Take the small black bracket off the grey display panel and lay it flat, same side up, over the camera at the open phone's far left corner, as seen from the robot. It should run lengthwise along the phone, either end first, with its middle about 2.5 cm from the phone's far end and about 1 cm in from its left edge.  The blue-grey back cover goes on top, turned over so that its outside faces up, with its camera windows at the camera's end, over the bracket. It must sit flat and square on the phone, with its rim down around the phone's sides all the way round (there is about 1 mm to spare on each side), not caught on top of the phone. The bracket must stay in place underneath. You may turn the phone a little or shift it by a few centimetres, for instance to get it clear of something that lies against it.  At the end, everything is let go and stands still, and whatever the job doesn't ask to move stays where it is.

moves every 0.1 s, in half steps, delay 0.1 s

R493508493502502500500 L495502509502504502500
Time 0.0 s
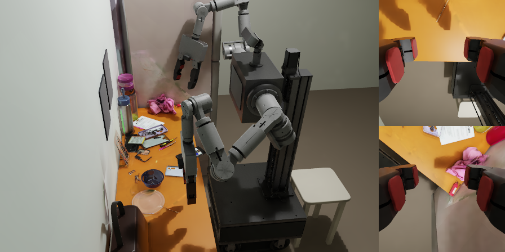C534 R491754747475597494429486569106e579631780 L502786541502600503491498600106e535722505

R488516485504502500500 L490500517502508504500
R484518484504502502500 L488502521502510504500e506476485
R486518484504504502500 L488502521504510504500e511470477
R486520482504504500500 L486500519504508504500
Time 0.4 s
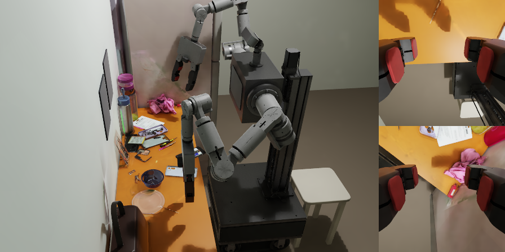C534 R487756745473596497431483570106e576629776 L500787546500600505497495600106e535721505

R486520482504502500500 L486500519502508504500
R486520482504502502500 L488500521502510504500
R489516487 L490500515502508502500e503486492
R489516487504502500500 L490500515504508502500e505484491
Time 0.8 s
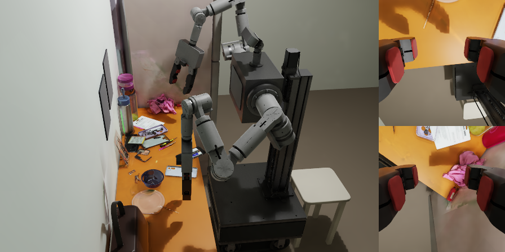C534 R484760742472596500432480570106e572628770 L498788551498600506504494600106e534720505

R488518485504504500500 L488500517504508504500
R486518482504504500500 L488502521504508504500
R486518484506504501500 L486502521502508504500
R486520484506502503500 L486500521502510504500
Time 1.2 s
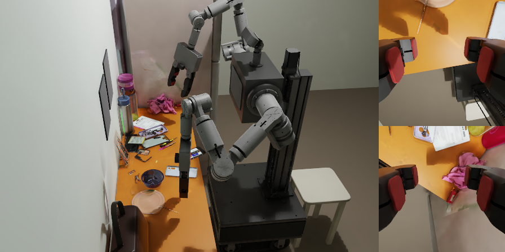C534 R480763739471596505434477572106e568627763 L495788554496600508510492599106e534719505

R486520484504502502500 L488500521504510504500
R484518484504504500500 L488502521504510504500
R489516487 L490502513502506502500
R489516487504502500500 L488500515502506502500
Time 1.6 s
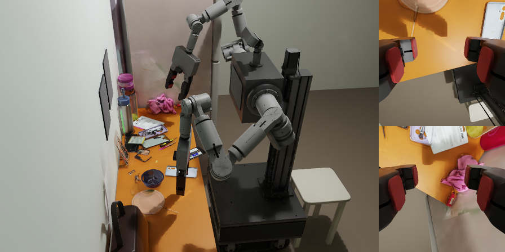C534 R477766736470595508436474572106e564627755 L493789559495599511517490598106e533720507

R487518487504504502500 L488500519502508504500
R486520484504504502500 L486500521504510504500
R486520484504502500500 L486502521504510504500
R488520485504502500500 L488502521504510504500
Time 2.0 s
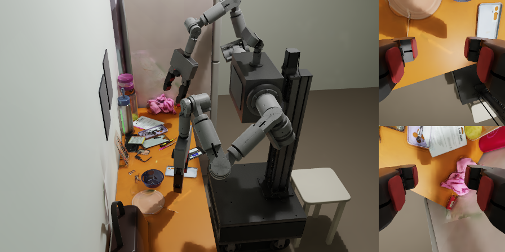C534 R473769733469594511438471573106e560628748 L490789564493599513524489597106e532721509

R488520485504504502500 L488500521502510504500
R485520486506504503500 L486500521502508504500e492514515
R489516489 L488500515502506504500e494516513
R491516489504502500500 L488502515504508504500
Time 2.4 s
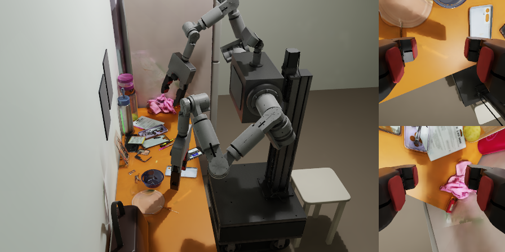C534 R470773731467593515440467573106e556629740 L488790569492598515530488595106e530723511

R487518487504504500500 L488502517504510504500
R485520486504504500500 L488502521504508502500
R485520486504504500500 L488500521502508502500
R487522487504504502500 L486500521502510504500
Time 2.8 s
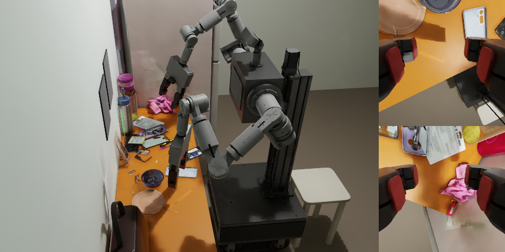C534 R466776728467593518442465573106e553632733 L486791573491598518536487592106e530725513

R486522484506504503500 L486500521504510504500
R486520484506502501500e475518475 L486502519504508504500
R491516489e475512489 L490502513502506504500
R491516491502504500500 L488500515502508504500
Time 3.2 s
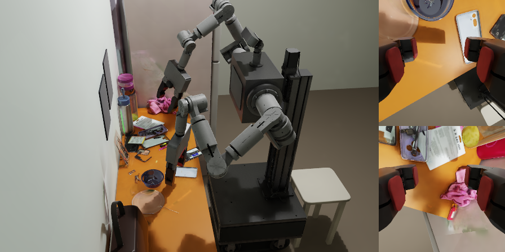C534 R462779724466591521444462573106e549636727 L483792578489597520542486590106e529726515

R489518487502506500500 L486500519504510504500
R490520485 L485502523504510504500e496512516
R490520485502504500500e469518488 L486502521502508504500e494512517
R487520487504506500500e467520488 L485502523504510504500
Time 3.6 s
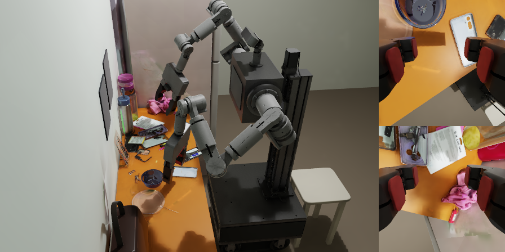C534 R459783721466591524447460575106e543639722 L481793584488597523550486585106e528728517

R489520487504504498500 L485502523504510504500
R489520487502504498500 L488502521504510502500
R495514489 L491498511502506502500
R499514490500504498500 L491500511502506502500
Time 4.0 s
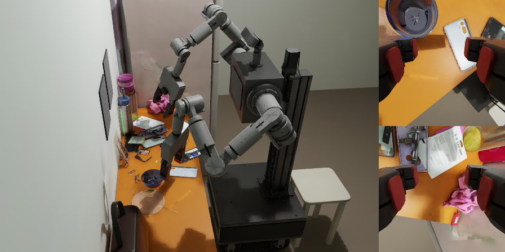C534 R456785718466590526448459575106e538643721 L479793588488596526555485582106e527729519

R495516487498506498500e469514505 L486500517502508504500
R494518485498508496500e463516510 L484500520504508504500
R495516487498506496500 L485502523504508504500
R498518484498506496500 L486502521504510504500
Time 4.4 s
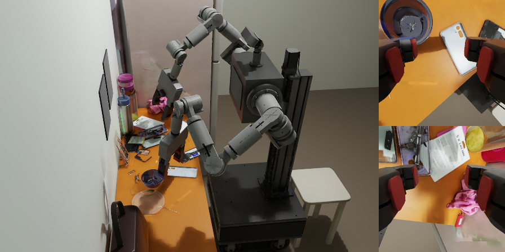C534 R454788716469591527452461578106e533646720 L476794592487595529560484578106e527730521

R496518483498506496500 L486500521504510504500
R496518483498506496500e468522502 L486500521502510504500
R499512490e475512511 L490500513502506504500
R499512492498504498500 L488500513502504504494
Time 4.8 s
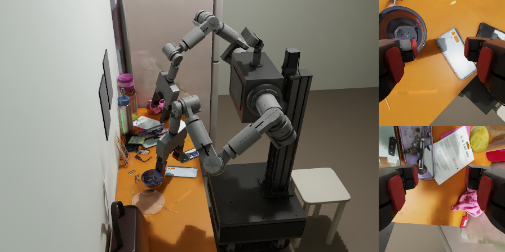C534 R452791712472592527454463580106e528650720 L474795597487594531566485574106e526731523

R499514490496506496500 L486500517504506504494
R500514484494508495500 L484500520504508504508
R502514484494508495500 L486502521504508504500
R500514484494508495500e471520511 L485500523504508504500
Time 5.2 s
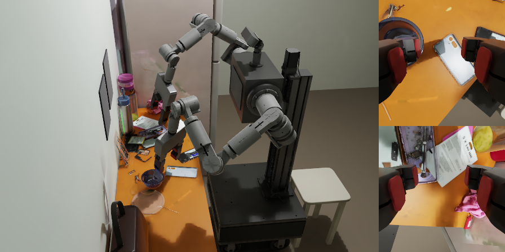C534 R451793709476594525458467584106e522654721 L471795603486593534571485569100e525731525

R500514484496506496500e468522513 L486500521504508504508
R500514486497506494500 L486500521504510504500
R501514488497506494500 L486500517504508504507
R503512488496506496500 L486500519504506504489
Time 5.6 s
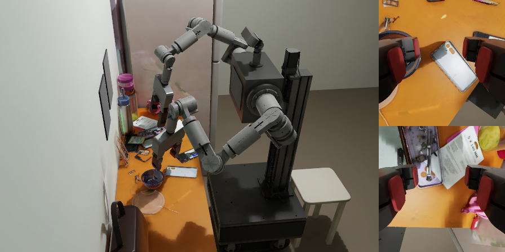C534 R449795707479595523461470587106e518657723 L469796607486592537575485565102e525732526

R504512486494506495500 L486500519503506506489
R502512484494506495500 L486500521505506507519
R500512484494506495500 L486500521506506505500
R502514484494506495500 L484500520504506504509
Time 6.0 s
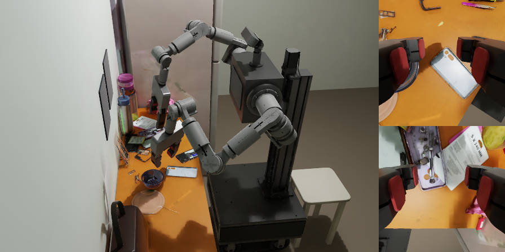C534 R449797705482596521464474590106e515661723 L467797612485590541578486560092e525734527

R504514484495506493500 L484500520503506506500
R502512484497506494500e477524507 L485500523505508507500
R502512484496506496500 L486500521506508505512
R504512486494506495500 L484500520506506505480
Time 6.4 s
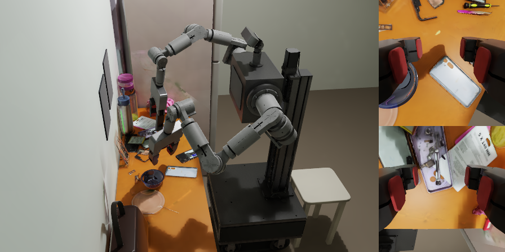C534 R448799701487597518468478592106e511666724 L464797617484588544582487556085e525735529

R502512486494506495500 L484498520505504507487
R502512486494506495500 L486498521505504507526
R502512482495506493500 L486500521505506507500
R502512482495506493500 L484500520505506507510
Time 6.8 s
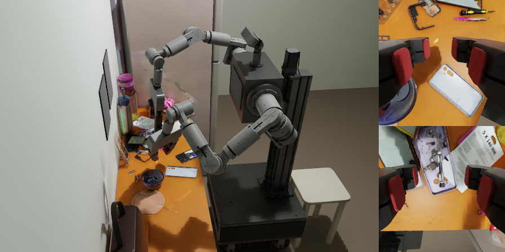C534 R447801700490598516472482594106e508670725 L461797623482585549585488552075e526737530

R504514484494506495500 L484500520505504507500
R504514482494506495500 L484498520505504507500
R502512482496506496500 L486498521505506507511
R503508488 L484498520505504507474
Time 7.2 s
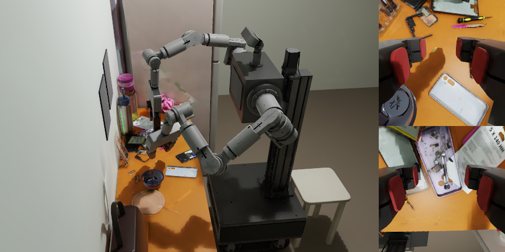C534 R446803697494599513476486596106e506674724 L459798628481583553587490548060e526740531

R507504495 L484500520505504507487
R506502497 L484500520505504507519
R505502494 L484498520505504507500
R504502496 L484498520507504507515
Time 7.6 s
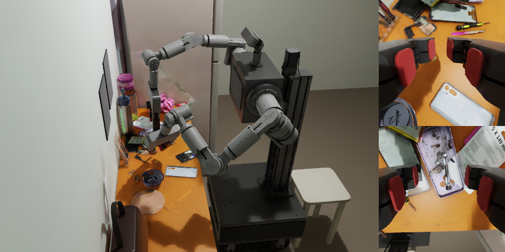C534 R446803697494599513477486596106e505676724 L456798634479580557589492544052e527742533

R504500496 L484498520507504507500
R502500496 L484500520505504507508
Re493504507 L484498520505504507500
Re493502509 L486498519507502507473
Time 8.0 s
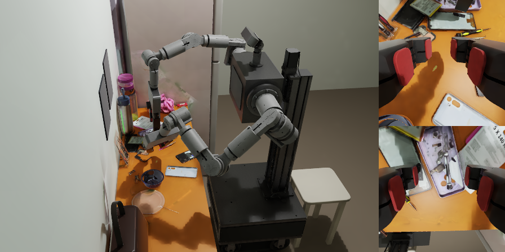C534 R447803695495599512476487596106e505676724 L453798639477576561591494541031e528744534

L484498518507502507488
L484500520506504505513
L484498520505504507500
L484498520507502507506
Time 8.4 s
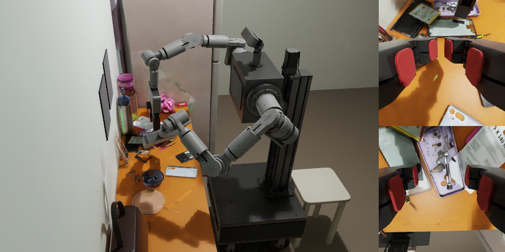C534 R447803696494599512476487596106e505676724 L450799644476572565592496539011e529747536

L484498520507502507519
L484498520507504507500
L484498520505504507500
L484500520505502507495
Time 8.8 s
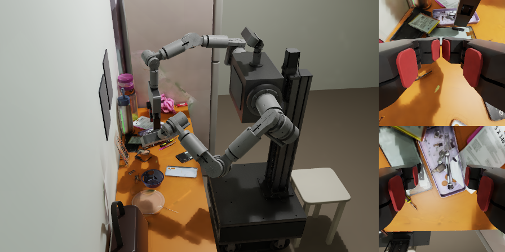C534 R447803696495599512476487596106e505676724 L448798649474568569593499536022e530749537

L484502520505502507500
L484504518506502505500
L486504519506504505505
L486504521505504507500
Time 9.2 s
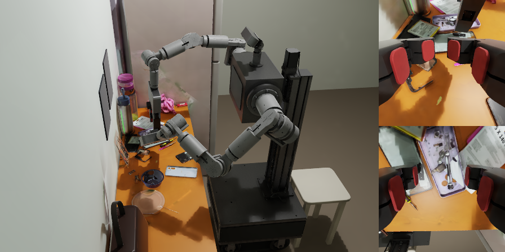C534 R447803696495599512476487596106e505676725 L445800655474564572594501533003e530750540

L484504520505502507500
L484502520506502505500
L489500509
L491506505502500502495
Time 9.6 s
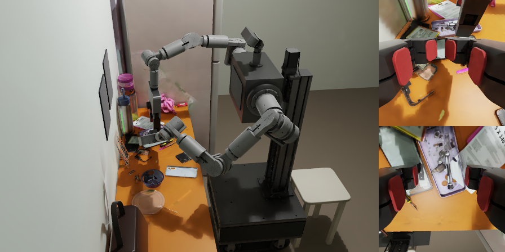C534 R447803696495599512476487596106e505676725 L443801659474561575595502532003e531752543

L489514507
L491516509
L491514509502500502500
L491512507
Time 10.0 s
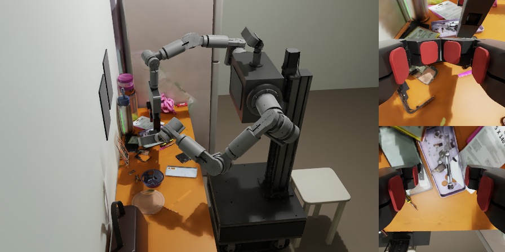C534 R447803696495599512476487596106e505676725 L442804662473559576595503532001e531752545

L491512505
L492510503
L492508501
L492508501
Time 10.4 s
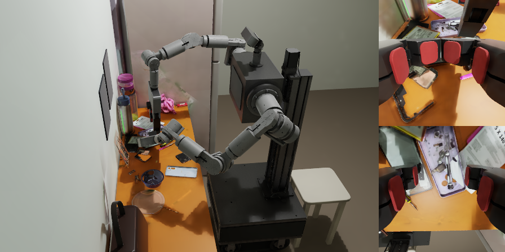C534 R447803696495599512476487596106e505676725 L441806664473559576595503532001e531753547

L492508501
L494506499
Re495502509 L494504499
Re493502509 L494506497
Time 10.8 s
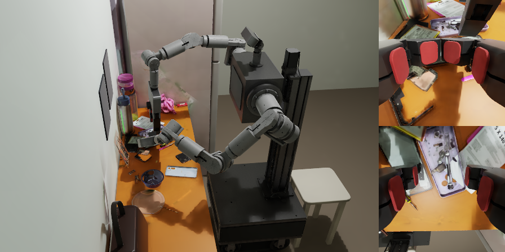C534 R447803695495599512476487596106e505676725 L440808665473559576595503532001e531753548

L494504497
L494504497
L494504497
L494502497
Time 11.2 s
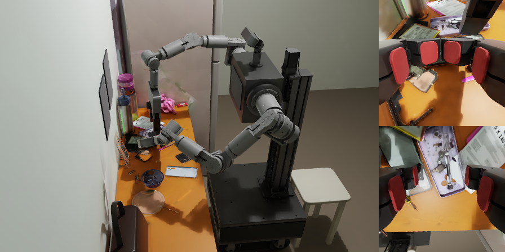C534 R447803696495599512476487596106e504677725 L440810666473559576595503532001e530753549

L494502497e495494489
L494502495e495492487
L496504496
L494502495
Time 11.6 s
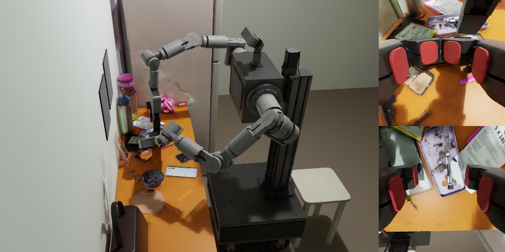C534 R447803696494599512476487596106e504677726 L441811667473559576595503531001e530752548

L494502495
L494500495
L494500495
L494502497
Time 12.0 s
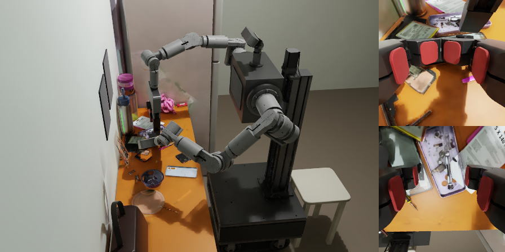C534 R447803696494599512476487596106e504677726 L440812667473559576595503531001e530752549

L494504497
L494502495
L495500493
L495498493
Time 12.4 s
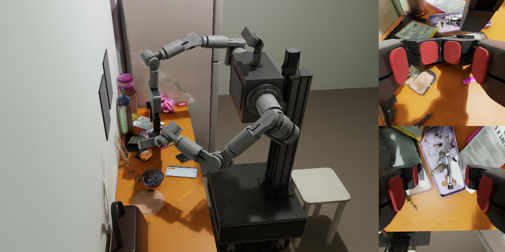C534 R447803696494599512476487596106e504677726 L440813668473559576595503531001e530752549

L494496495e497494490
L495498493
L496498496
hold
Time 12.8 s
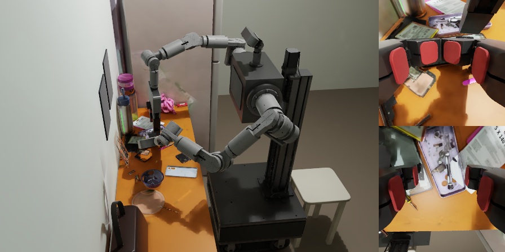C534 R447803696494599512476487596106e504677726 L440812668473559576595503531001e530752549

hold
hold
hold
hold
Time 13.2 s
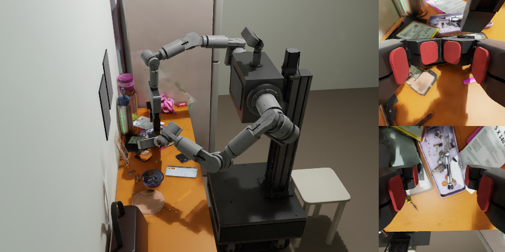C534 R447803696495599512476487596106e504677726 L440812667473559576595503532001e530751549

hold
R500506504500500498500 L498502502
R499510508 L494502503
R501512508500500496500 L493502505
R499510508 L495502506
R499510506 L496504504
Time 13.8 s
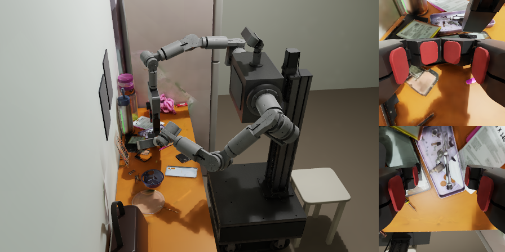C534 R447805697496599513477487596106e503679726 L439813668473559576595503532001e529751549

R500508504500500498500 L496502504
R500506504 L496502504
R500506504
R500506502 L500502500e495492491
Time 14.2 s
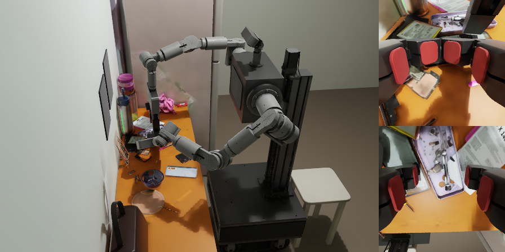C534 R447807698498599513477487596106e502681726 L438813668473559576595503532001e528750550

R500506502500500498500 L500504500e495492489
R500506502
R500506502
R500506502 L500502500
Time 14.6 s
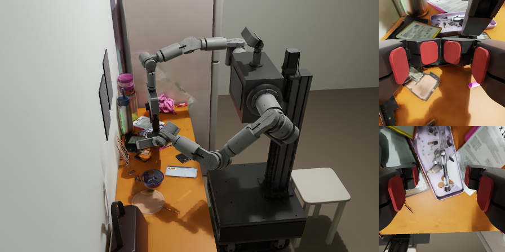C534 R446808699498599513477487596106e502683726 L438813669473559576595503532001e528749549

R500506500
R502504500 L500502500
R500504502 L500502500
R500504502e496512498 L500504500
